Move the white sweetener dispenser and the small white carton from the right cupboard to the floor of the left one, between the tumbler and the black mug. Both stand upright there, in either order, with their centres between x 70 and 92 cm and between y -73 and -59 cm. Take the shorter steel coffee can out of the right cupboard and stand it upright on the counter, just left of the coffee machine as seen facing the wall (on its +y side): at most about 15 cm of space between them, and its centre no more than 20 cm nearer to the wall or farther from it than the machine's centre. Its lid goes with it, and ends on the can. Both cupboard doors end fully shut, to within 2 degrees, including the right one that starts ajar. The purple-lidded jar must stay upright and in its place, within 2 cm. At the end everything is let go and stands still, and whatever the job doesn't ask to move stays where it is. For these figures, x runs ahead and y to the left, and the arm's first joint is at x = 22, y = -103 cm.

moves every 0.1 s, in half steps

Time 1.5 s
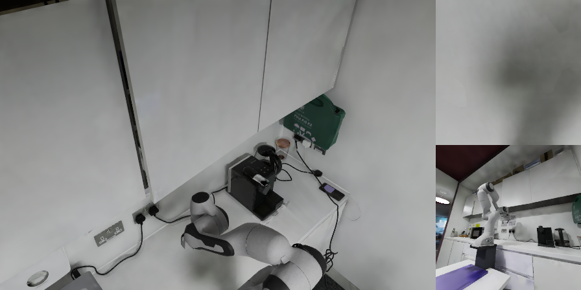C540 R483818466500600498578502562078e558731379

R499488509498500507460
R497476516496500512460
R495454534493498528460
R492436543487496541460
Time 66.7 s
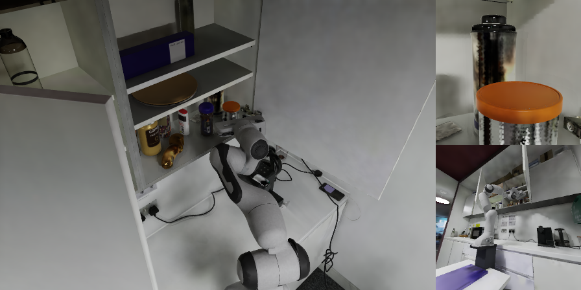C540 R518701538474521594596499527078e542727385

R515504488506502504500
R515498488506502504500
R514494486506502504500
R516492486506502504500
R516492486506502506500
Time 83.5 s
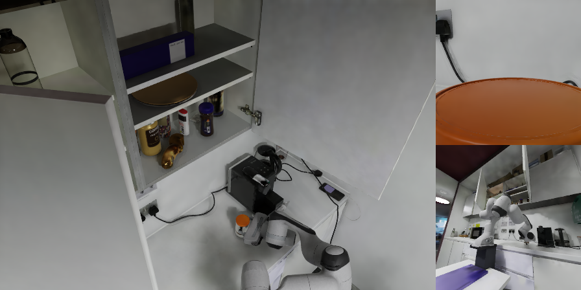C540 R534876532412517544545500589077e616804420

R499492503
R497490503
R512486498
R528482490
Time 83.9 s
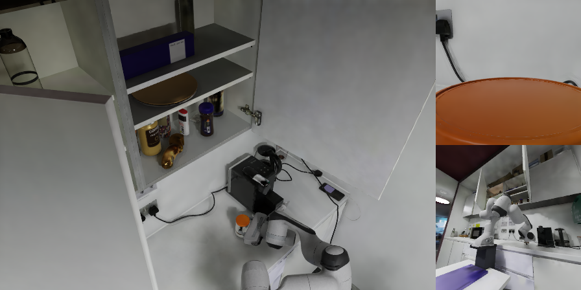C540 R534876532412517545545500589077e616804420

R546476479
R561468467
R573448454
R580432444
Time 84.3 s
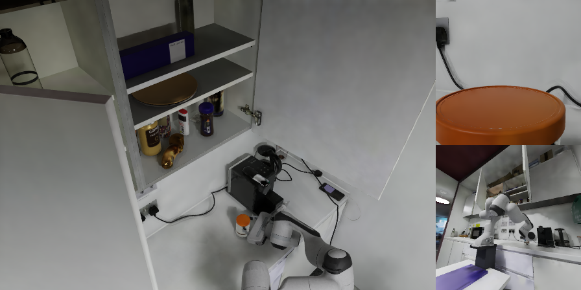C540 R541872531413514547547499588077e617802414

R566392436495496493500
R549362429490494491500
R512332428485492488500
R482322426482490485500e454336408
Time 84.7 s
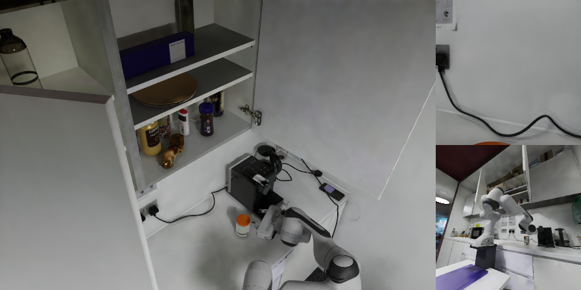C540 R550850528414511549549496587077e616790402

R450326427479490482500e444340416
R432336429477492483500
R422348432476496481500
R422358439476500481500
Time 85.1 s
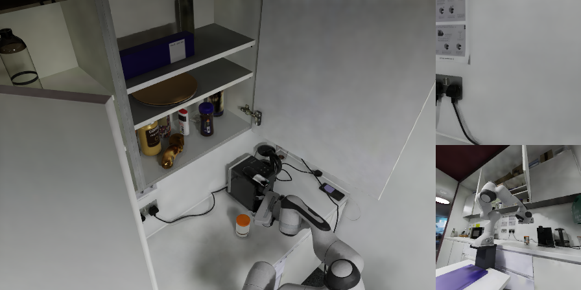C540 R542819522412515546546496589077e610774391

R424364443476502481500
R425370446476504481500
R429372451476508481500
R433376456477510483500
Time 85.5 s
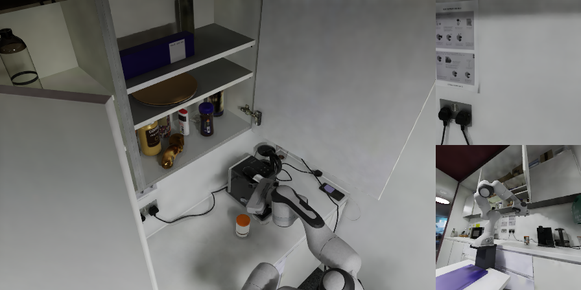C540 R532789517414520546547497588077e602763381

R437376461477514485500e423428441
R441378466477516485500
R442378470478518487500
R444374476481520488500
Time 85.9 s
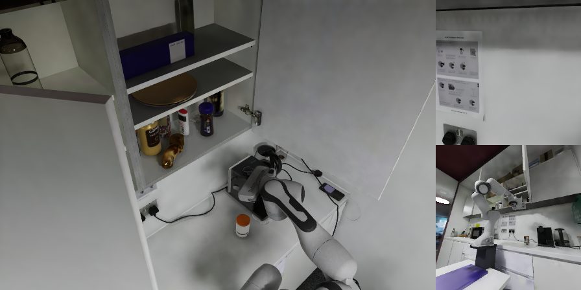C540 R523762510417523551552498586077e594757372

R444372482481522488500
R443372489481524488500
R441374496481526488500
R437376504478526487500
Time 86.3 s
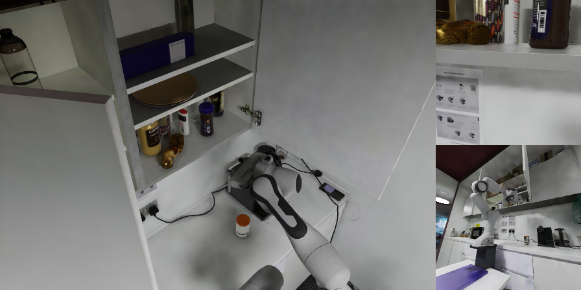C540 R516734503422523558560498580077e584752365

R431378510478528487500
R428380518477530485500
R422384526477534485500
R417388536477536485500e371420532
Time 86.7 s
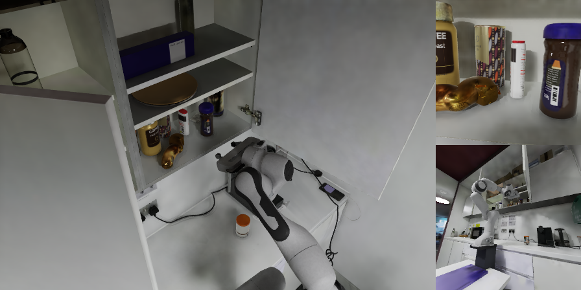C540 R506707498429524567568498573077e571744363

R419408546478536487500e379426542
R424428555479534489500
R441460562481528488500
R457486564481524490500
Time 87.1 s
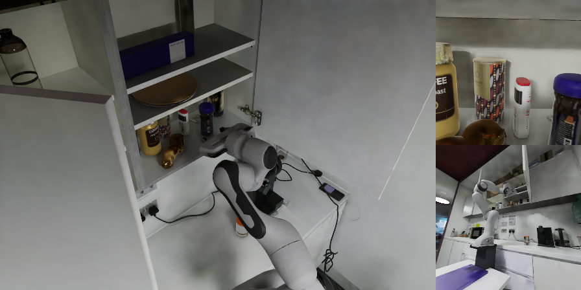C540 R495688497438525574576498565077e558738365

R476514564481520490500
R490532559480516492500
R498544554480512492500
R501548549482512492500
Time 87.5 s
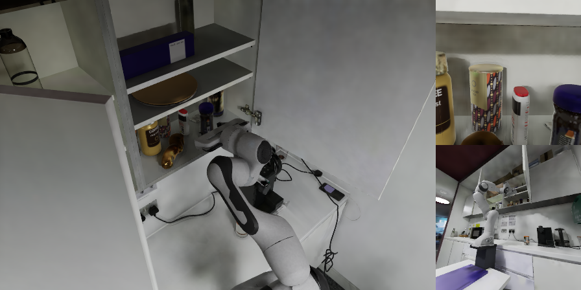C540 R493685499440526576578498563077e554735367

R500550547482510492500
R500550547482510492500
R499544543485510495500
R497530533490508497500
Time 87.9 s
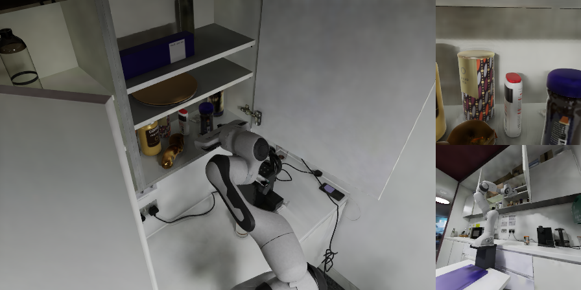C540 R493690504444533576580499560077e553734369

R497514516495504498500
hold
R499492492
R500492489
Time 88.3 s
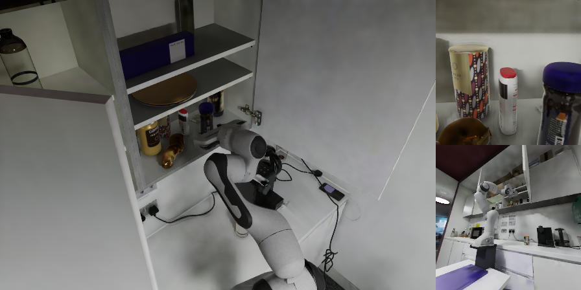C540 R492691506445534576581499559077e552733370

R501496491
R502502493
R502504495
R502504495
R502504495
R502504495
R502504495
R502504495
R502504495
R502504495
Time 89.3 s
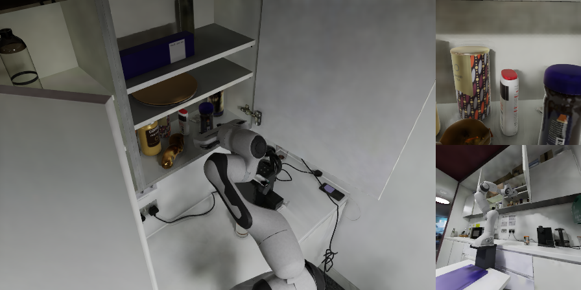C540 R492691505445534576581499559077e551733370

R502504495
R501504497
hold
hold
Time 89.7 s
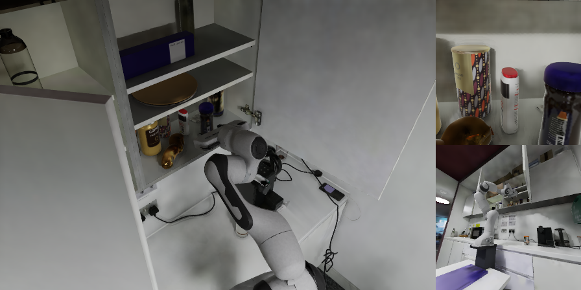C540 R493691504445534576581499559077e552734369

hold
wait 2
R495500508501506502494
R488500515499510503494
R476504528499522503493
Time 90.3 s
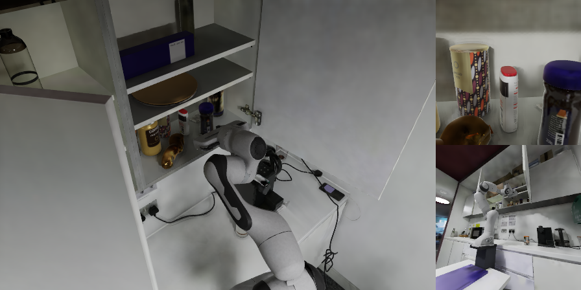C540 R492692504447535577582500557068e550734369

R464506543499532503500
R451508565499542503500
R443512582498548505500
R439512595498548507500
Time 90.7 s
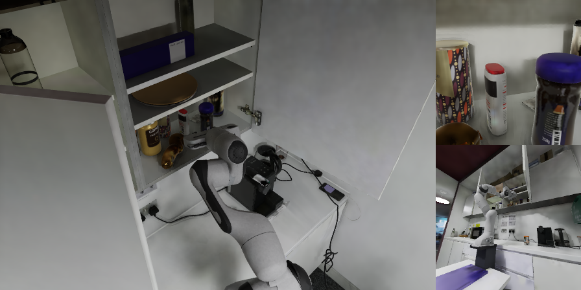C540 R487694508461536584591500542064e541733368

R437506602498546507500
R455494582500530506500
R460486576503524508500
R465482568503518509500
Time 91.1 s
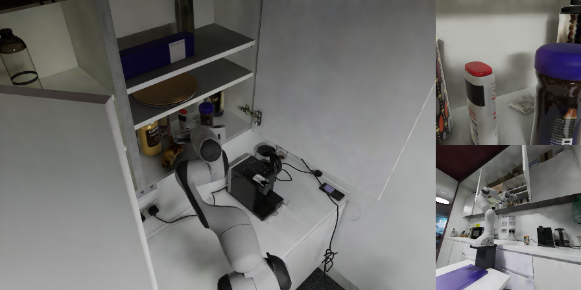C540 R480699518481538590598501521064e526731374

R469482560503516509500
R467484557503512509500
R469484554503510508500
R471484549503508508500
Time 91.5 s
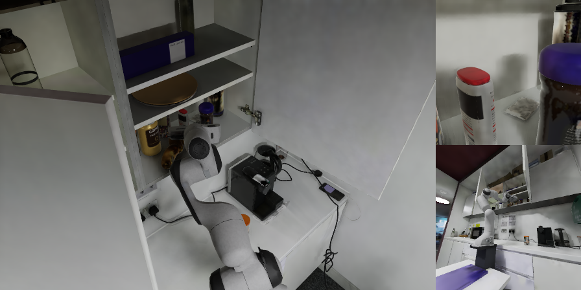C540 R476700523488537592599502512064e521730378

R474484546503504508500
R479482537503502508500
R481482537501500508500
R481482535501500508500
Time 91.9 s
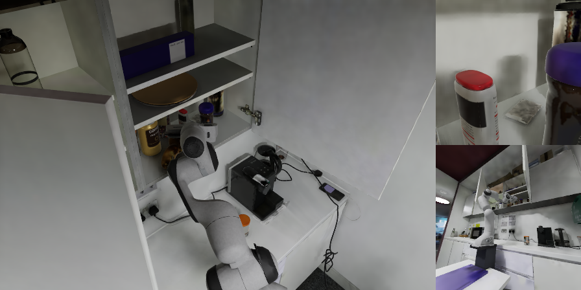C540 R474700526491537592600503508064e518730380

R479482537501500508500
R479484537501502508500
R483484534500500506500
R485482529500498506500
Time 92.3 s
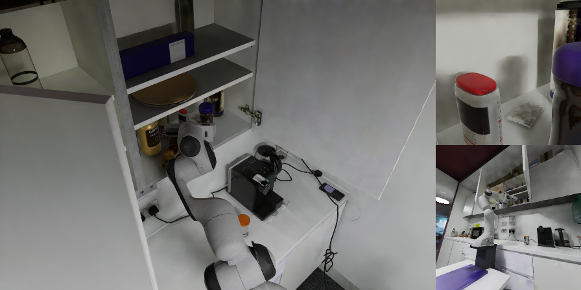C540 R473701528493537593600504506064e517730382

R487482524500498506500
R490480520500498506500
R490482520500498506500
R490482520500496506500
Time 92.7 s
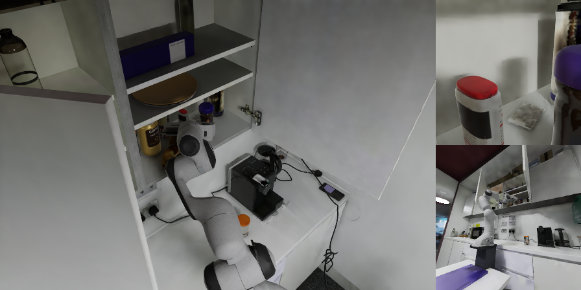C540 R472700529493536593600504506064e517730383

R492484518499496504500
R495490515
R495494508
R496498501
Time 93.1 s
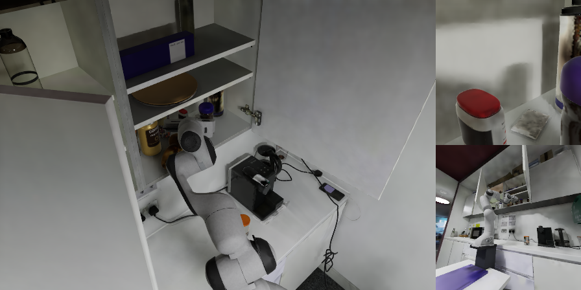C540 R472698532491536593600506508064e518729387

R496500495
R497502492
R499502492
R502504493
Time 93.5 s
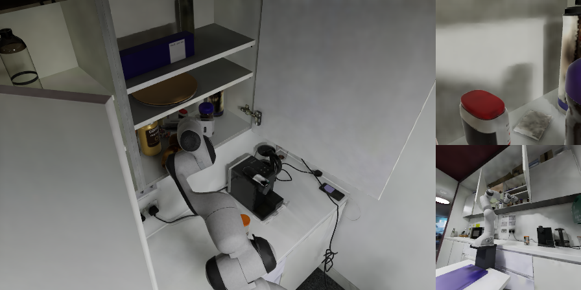C540 R471698532490537593599506508064e518729387

R502502495
R504502494
R504502494
R502502495
R502502495
R502502495
R502502495
R504502494
R504502494
R504502494
R503502497
hold
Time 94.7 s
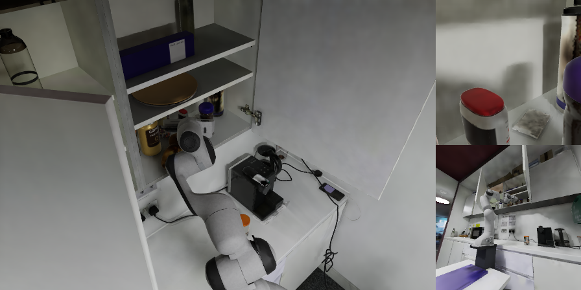C540 R471698531491537593600506508064e518729386

hold
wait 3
R492504513
R486506526501500502500
R479510542
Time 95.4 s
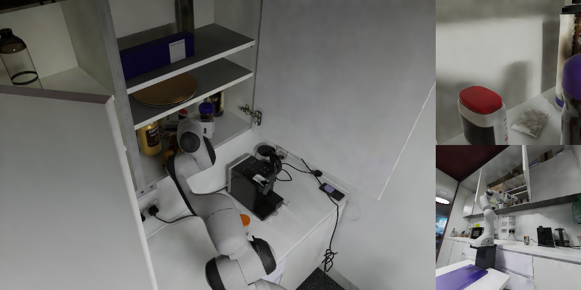C540 R471699531492537593600506507064e517729386

R475510554501500504500
R476508558
R477498559
R479490559504496505500
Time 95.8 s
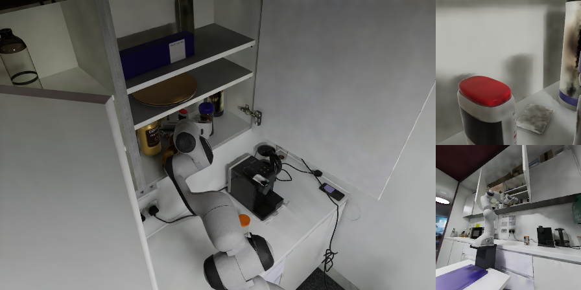C540 R469702535494538592600506505064e516729389

R481486554504494505500
R482484549504494505500
R483484547504494505500
R484484544504494505500
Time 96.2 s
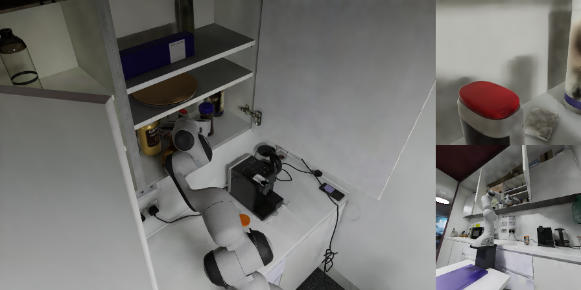C540 R468703538494538592600506505064e516728393

R484484544504494505500
R484486544504494505500
R485484542504494505500
R488484536502494506500
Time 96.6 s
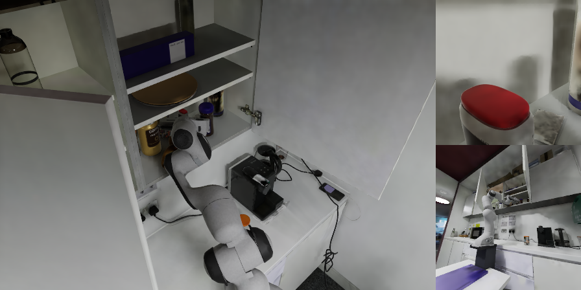C540 R467703540494538592600506505064e516728395

R490482531502494506500
R491482529504494505500
R492484526503494503500
R492484526503496503500
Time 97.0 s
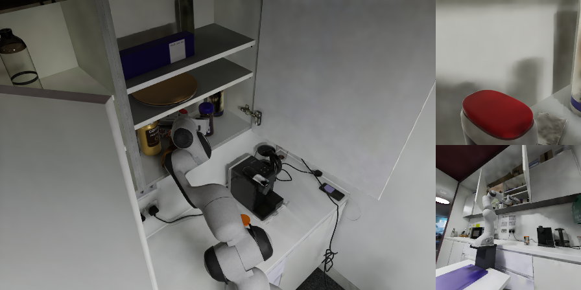C540 R466702541493537593600506505064e517728397

R494486525501496504500
R494490519
R496494512
R498498505
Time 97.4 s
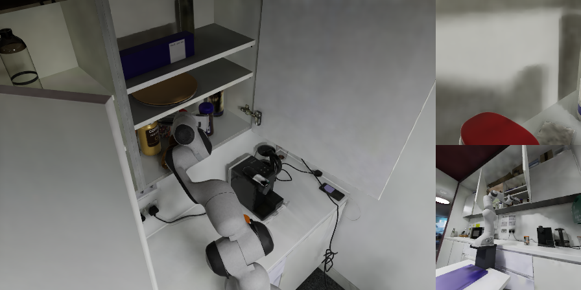C540 R466701544490537593599508507064e518727400

R499502498
R500504494
R500504494
R500504494
R502504493
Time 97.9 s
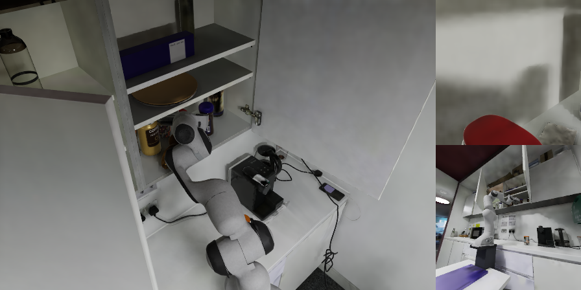C540 R465701545490537593599509507064e518727401

R502504495
R504504494
R504502494
R504504494
R504502494
R504502494
R502500495
R502500495
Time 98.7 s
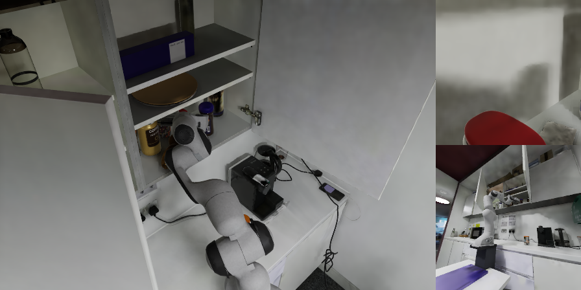C540 R465701544490537593599508507064e518727401

R503500497
R504500499
hold
hold
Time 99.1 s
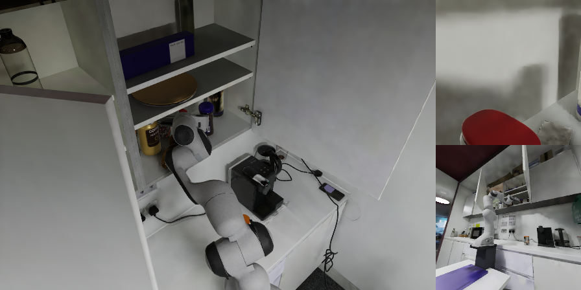C540 R466701544491536593600507507064e517727400

hold
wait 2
R498500501500498500495
R498500501500498500495
R498500501500498500491
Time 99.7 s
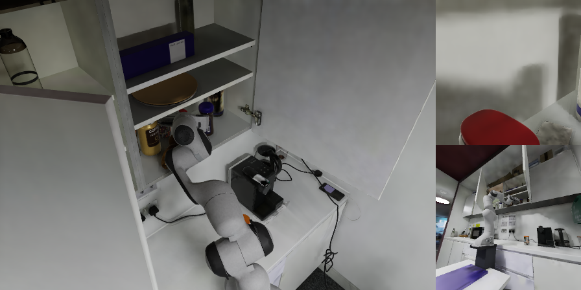C540 R466701544491536593600507506055e517727400

R498500501500498500491
R498500501500498500491
R498500501500498500491
R498500501500498500491
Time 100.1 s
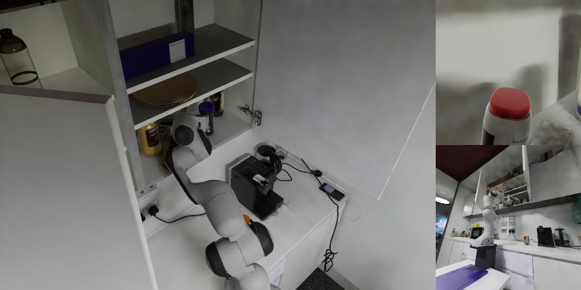C540 R466701544491536593599508507032e517727400

R498500501500500500491
R501500502500500500491
R501500502500500500491
R501500502500500500491
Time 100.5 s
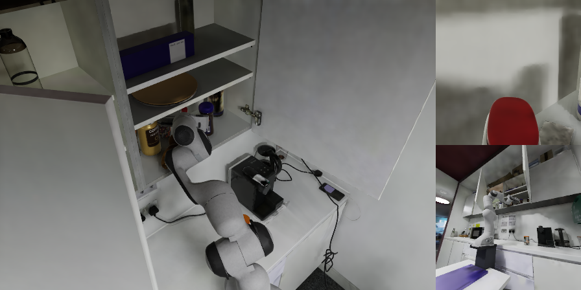C540 R465701544491536593599508507029e517727400

R501500502500500500495
R501500502500500500495
R501500502500500500495
R501500502500500500506
hold
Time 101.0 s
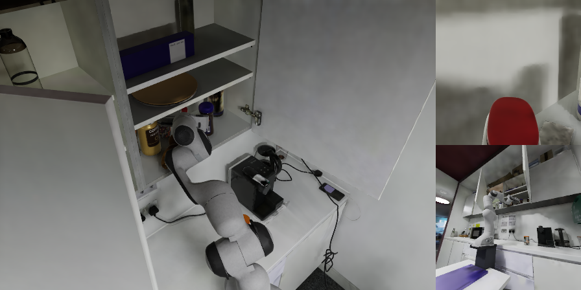C540 R465701544491536593599508507029e517727400

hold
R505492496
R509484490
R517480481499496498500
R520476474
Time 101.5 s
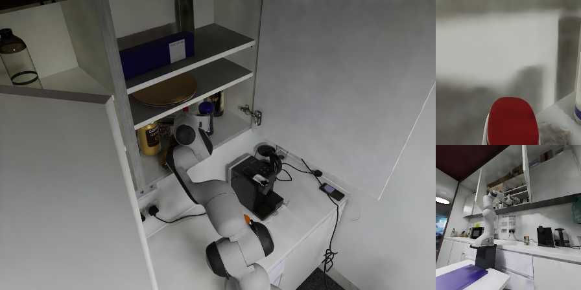C540 R467700544490536593599507508029e518727399

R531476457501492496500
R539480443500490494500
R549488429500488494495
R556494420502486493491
